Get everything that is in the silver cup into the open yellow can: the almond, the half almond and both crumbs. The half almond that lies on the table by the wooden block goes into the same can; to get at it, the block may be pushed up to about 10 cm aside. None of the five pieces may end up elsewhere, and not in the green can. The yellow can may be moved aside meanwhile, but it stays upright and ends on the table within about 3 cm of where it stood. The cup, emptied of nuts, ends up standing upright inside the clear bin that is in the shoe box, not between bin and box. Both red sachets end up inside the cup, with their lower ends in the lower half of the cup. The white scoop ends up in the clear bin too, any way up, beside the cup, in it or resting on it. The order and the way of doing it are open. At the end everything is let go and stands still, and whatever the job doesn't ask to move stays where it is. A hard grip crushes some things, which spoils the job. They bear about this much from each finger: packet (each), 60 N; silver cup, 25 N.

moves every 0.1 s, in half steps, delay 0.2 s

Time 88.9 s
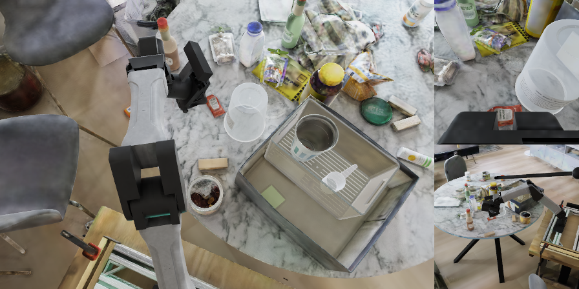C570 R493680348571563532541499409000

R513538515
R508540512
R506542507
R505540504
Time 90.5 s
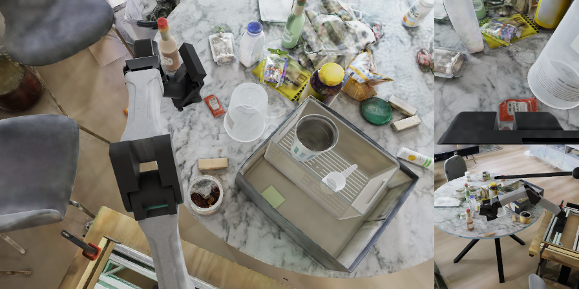C570 R488685353570563534542502409000

R479516498
R479516498
R486516498
R491516496
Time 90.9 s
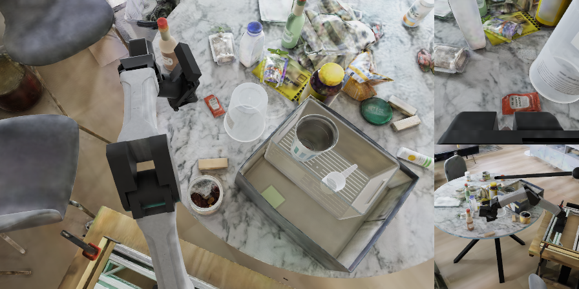C570 R485685353570563533542502409000

R498514495
R500514496
R499514497
R499514497
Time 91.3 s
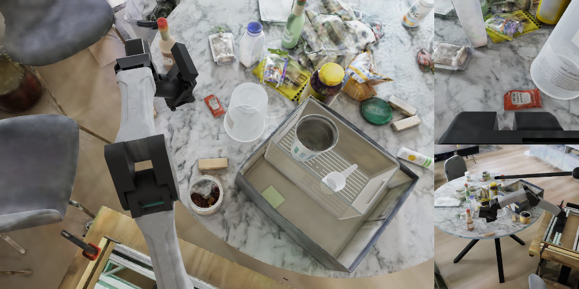C570 R484685353570563533542502409000

R498514499
R498510499
hold
hold
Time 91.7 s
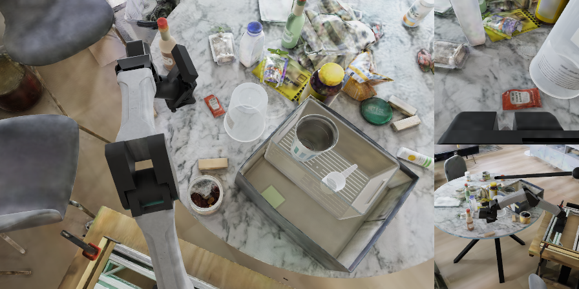C570 R484687352571563532541500409000

R499496502
R499496502
R499496502
hold
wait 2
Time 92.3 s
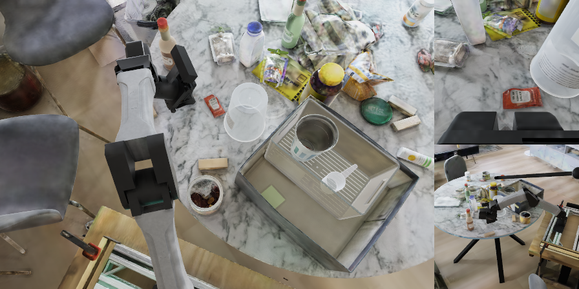C570 R484687353571563532541500409000

R512480498
R523462497
R545458496
R561454496
R555456498
R555464504508500501500
R542476508510498502500
